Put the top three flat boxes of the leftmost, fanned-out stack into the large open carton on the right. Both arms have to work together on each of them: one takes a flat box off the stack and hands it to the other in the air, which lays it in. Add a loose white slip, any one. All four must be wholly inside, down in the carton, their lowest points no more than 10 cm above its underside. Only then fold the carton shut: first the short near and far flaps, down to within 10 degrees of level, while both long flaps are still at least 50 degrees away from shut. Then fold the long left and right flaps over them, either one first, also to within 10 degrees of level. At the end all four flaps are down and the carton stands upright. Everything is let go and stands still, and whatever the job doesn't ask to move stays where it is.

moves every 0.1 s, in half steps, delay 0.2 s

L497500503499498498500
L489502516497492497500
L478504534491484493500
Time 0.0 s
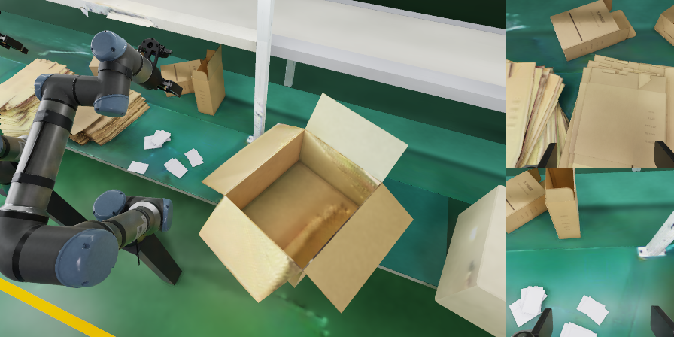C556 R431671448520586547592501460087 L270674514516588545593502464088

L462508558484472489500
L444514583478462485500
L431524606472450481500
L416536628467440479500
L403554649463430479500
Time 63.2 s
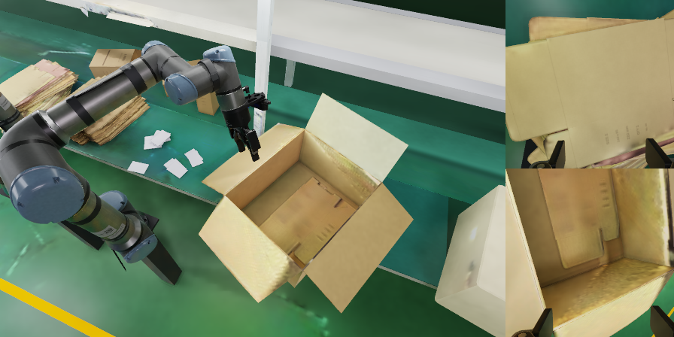C556 R500684386525588461547453425087 L175723538532594511566469568075

L412592468520528435500
L401598462528524429500
L395598458538520427500
L389598455547514427500
L386596449552506429500
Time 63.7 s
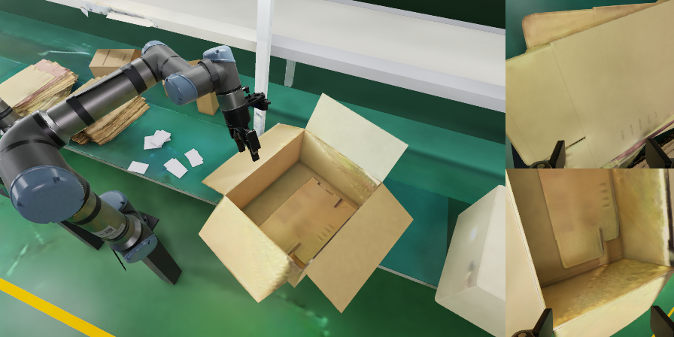C556 R500684386525588461547453425087 L164735534560579512561445556075

L384592448558498433500
L385588445559492440500
L389582446558486447500
L397574449554482455500
L409566452549480461500
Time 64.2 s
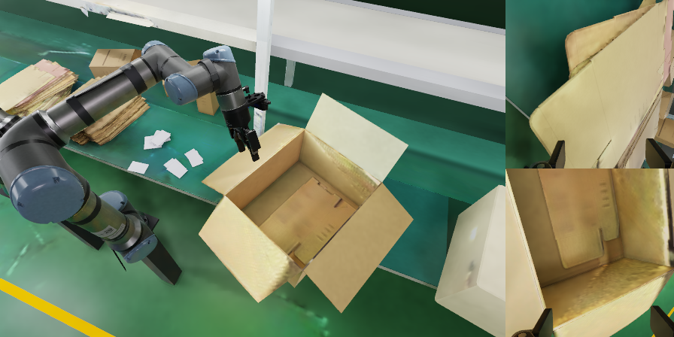C556 R500684386525588461547453425087 L145750526584545531535412533075

L423554459539480470500
L443542468530484478500
L463528479519490488500
L477518488512494493500
L488510492506496498500
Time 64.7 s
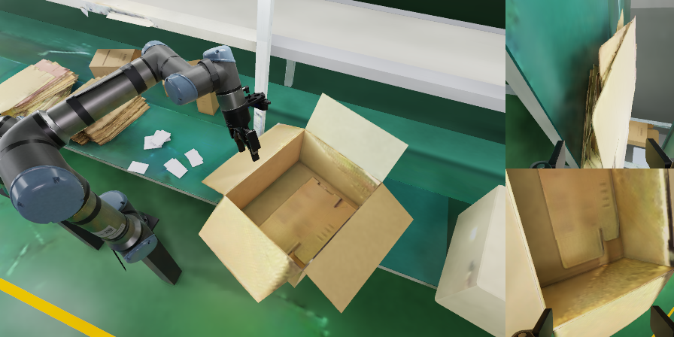C556 R500684386525588461547453425087 L135757521586525545519403518075

L493506494
L497504497
L497502497
hold
hold
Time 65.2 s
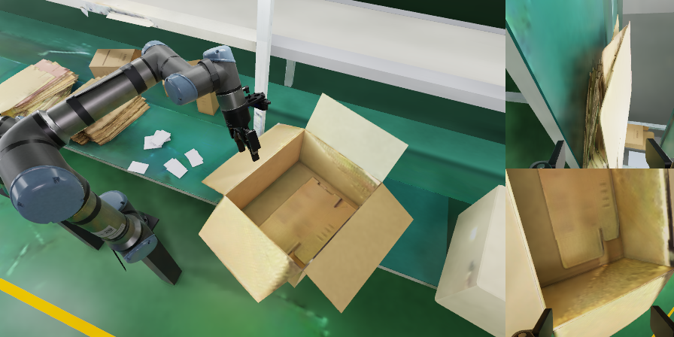C556 R500684386525588461547453425087 L134758521585524547518403516075

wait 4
L523504512506502489500
L568510536519502468500
L607512560532498447500
L616512565534496442500
L591510554525496452500
L559506535517496469500
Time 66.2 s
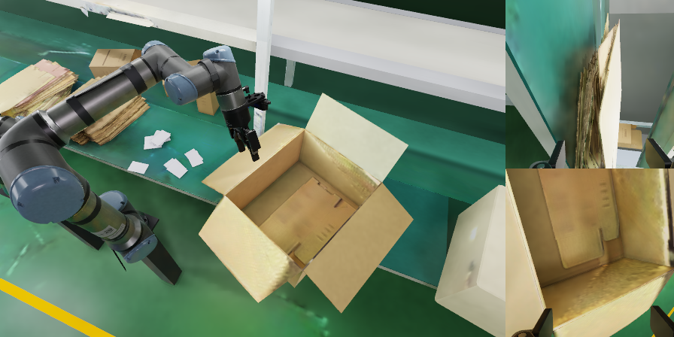C556 R500684386525588461547453425087 L142759525587508548504400508075

L533502521508498483500
L517502510503498492500
L509500505
L506500504
hold
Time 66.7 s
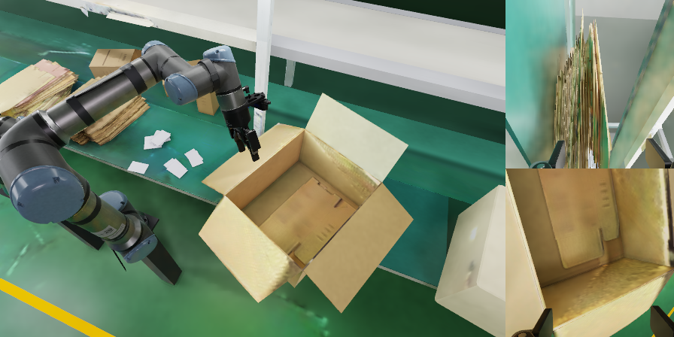C556 R500684386525588461547453425087 L149760529587493550491400501075

hold
hold
hold
hold
hold
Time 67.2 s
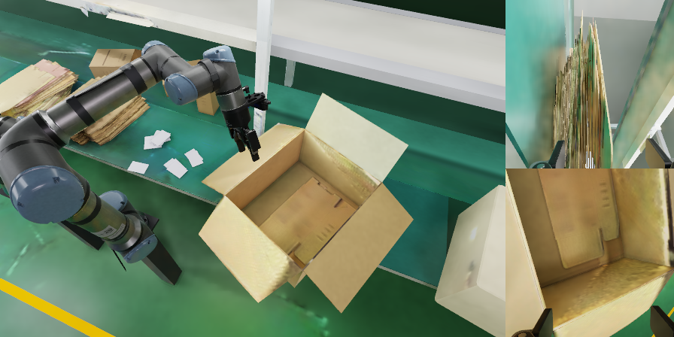C556 R500684386525588461547453425087 L150760529586492550490400501075

L497498499500502500460
L497498499500502500460
L497498499500500500460
hold
L500502500500500500460
L500502500500500500460
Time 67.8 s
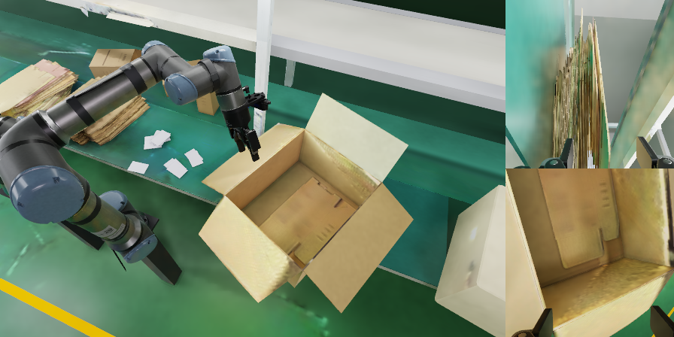C556 R500684386525588461547453425087 L150760529587492549491400501046

L500502500500500500465
L500502500500500500465
L500502500500500500478
L500502500500500500493
hold
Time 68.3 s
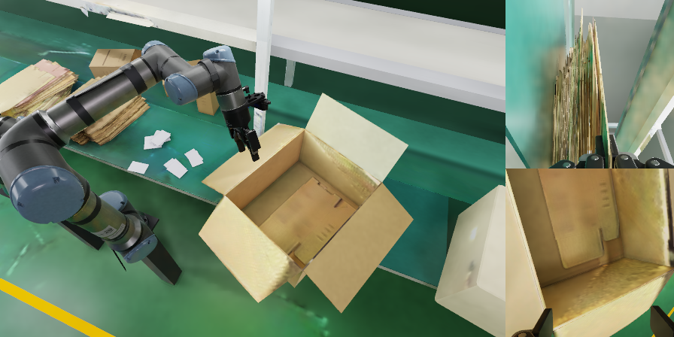C556 R500684386525588461547453425087 L150760529587492549491400501003

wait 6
L514454496
L527410493502502499497
L563382490507510501497
L597366486513520505497
L626370484520528506497
L606402489518526505497
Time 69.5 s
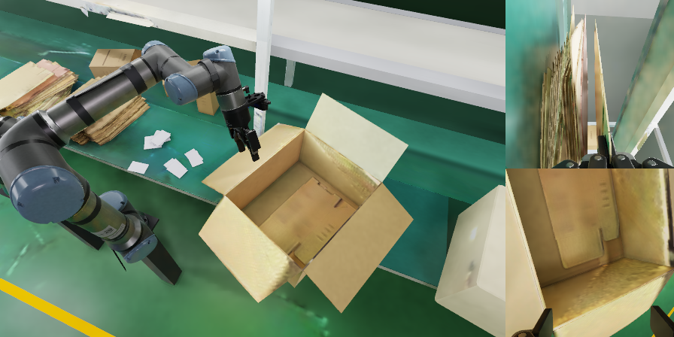C556 R500684386525588461547453425087 L154750528588492547491400500003

L619408488520530506497
L627412486521532508497
L642406486524536509497
L656400483526540510497
L623420486521532508497
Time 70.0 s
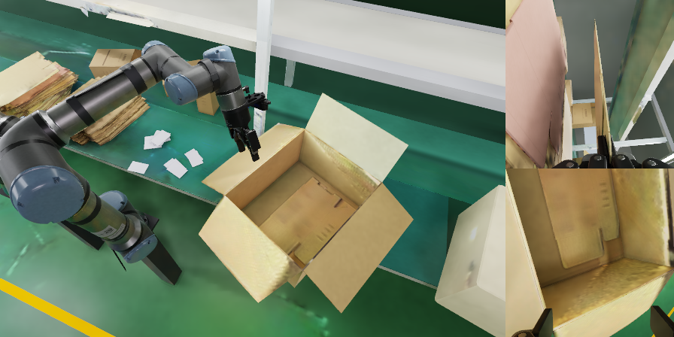C556 R500684386525588461547453425087 L172736527594491532494401491003

L627418486521532508497
L631416485521534508497
L644408485524538509497
L656400483526540509497
L623422486520532506497
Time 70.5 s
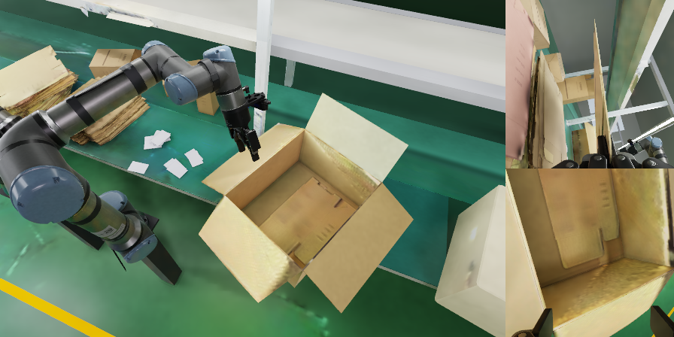C556 R500684386525588461547453425087 L192723525599493514496402480003

L624420485521532508497
L629418486523534508497
L643410484524538509497
L616426487520530506497
L583446490513522505497
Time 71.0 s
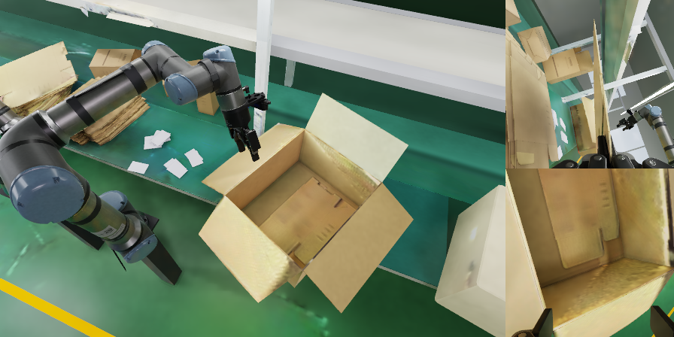C556 R500684386525588461547453425087 L212710523600497495496405469003

L549468492508512503497
L526482495504506500497
L514490496
L507494497
L504496498
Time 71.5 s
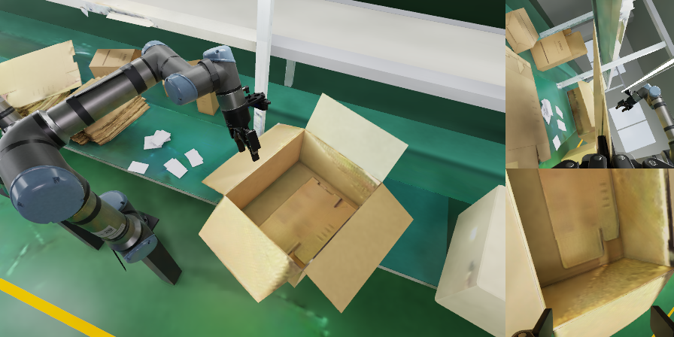C556 R500684386525588461547453425087 L222704522599499486494407464003

hold
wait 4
L508502503499500503497
L533500512500504504497
L576500524500508509497
L630496533502514514497
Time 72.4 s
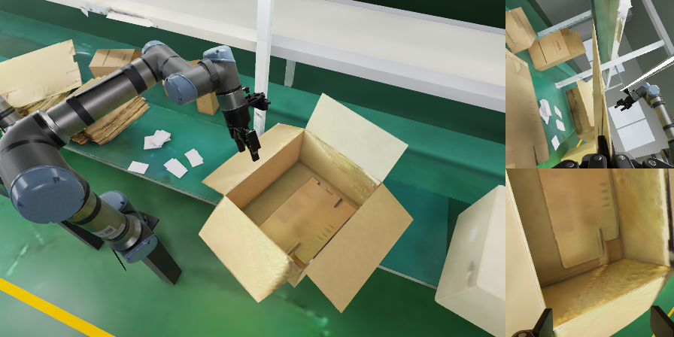C556 R500684386525588461547453425087 L223704521599499486494407464003

L687494539504520520497
L740492535508526523497
L700494524506522519497
L734492512509526520497
L768490489513528520497
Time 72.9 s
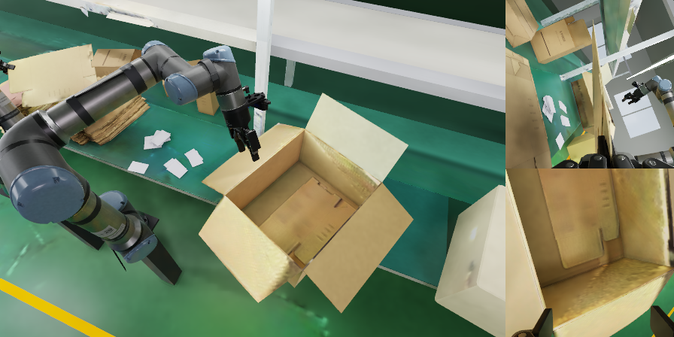C556 R500684386525588461547453425087 L247703527597508477499407463003

L720492485512524517497
L760488461516528517497
L788484430518530516497
L734486436516524513497
L762482401520528511497
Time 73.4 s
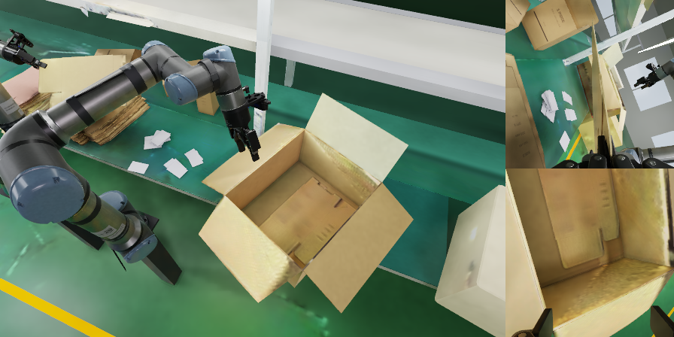C556 R500684386525588461547453425087 L282701525592519465502410457003

L692486419514522507497
L720482383518526505497
L740476344521530504497
L695480366518526501497
L706474328521528498497
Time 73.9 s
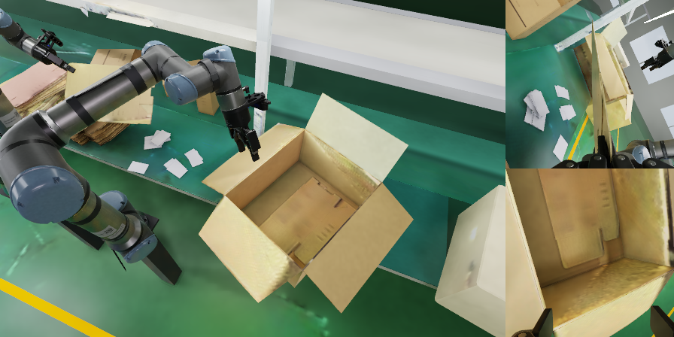C556 R500684386525588461547453425087 L318699511585527455500414449003

L701470300522532495497
L657476334515524495497
L653472309517526493497
L637470299516528491497
L627468286515528489497
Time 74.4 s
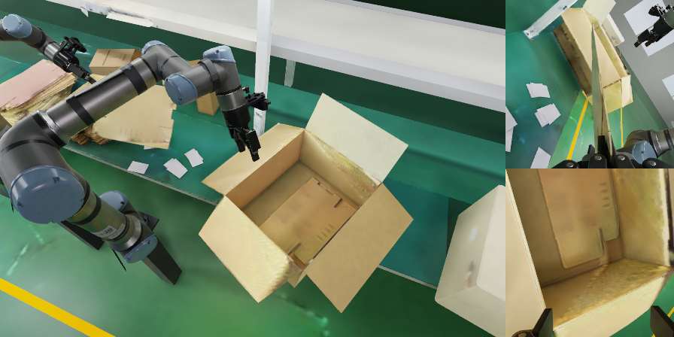C556 R500684386525588461547453425087 L349695483577532445490420441003

L609468289514528487497
L585472315510524487497
L558478357507518491497
L536486406504512494497
L520492446503506497497
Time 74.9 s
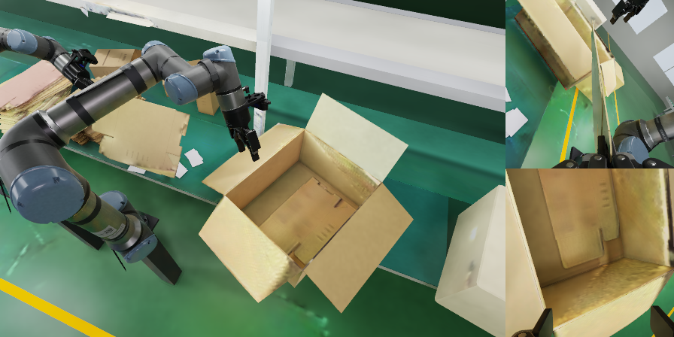C556 R500684386525588461547453425087 L364691456572531438479425438003

L510496472
L505498487
L502500495
L501500497
hold
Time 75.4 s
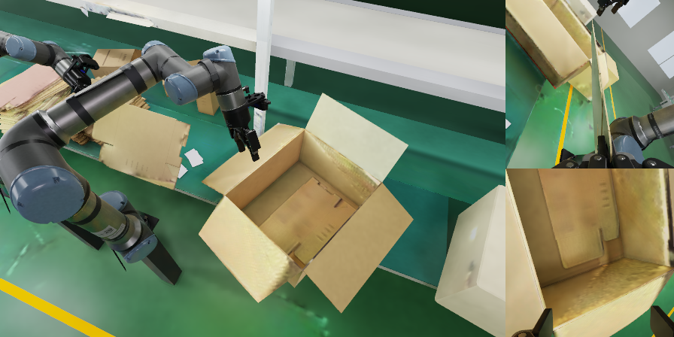C556 R500684386525588461547453425087 L366690449570531436476426438003

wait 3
R497500503
R492504517502502504500
R481508537502506506500
R465512561506512508500
R450516585507518510500
R431518606507524512500
R410520624506530515500
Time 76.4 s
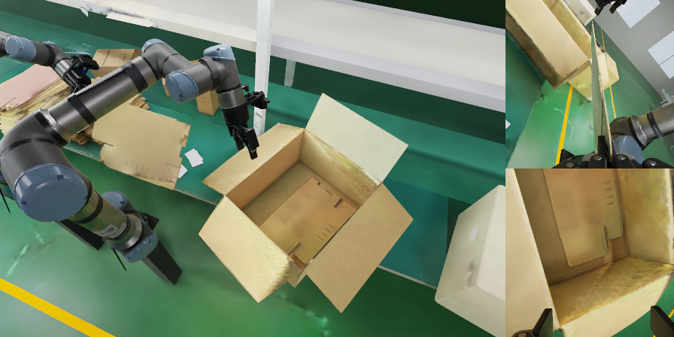C556 R497686393521590461545456423087 L366690449571531436476426437003

R389520637505536515500
R369518646501540517500
R351514650496546517500
R334508646492550517500
R319502642485552515500
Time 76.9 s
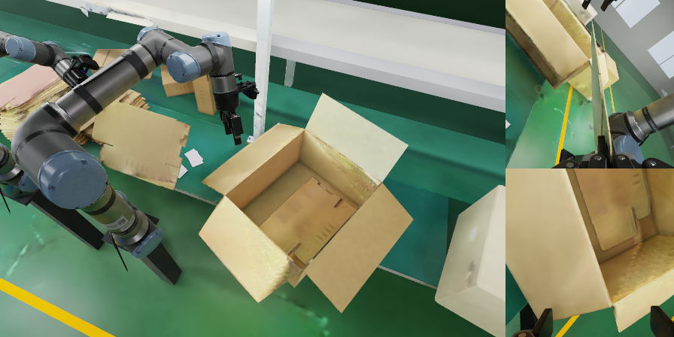C556 R483689411508592461535461415087 L366690449571531436476426437003

R306494632479556511500
R300486622474556509500
R294478609467556505500
R295472595461556501500
R298466581460552498500
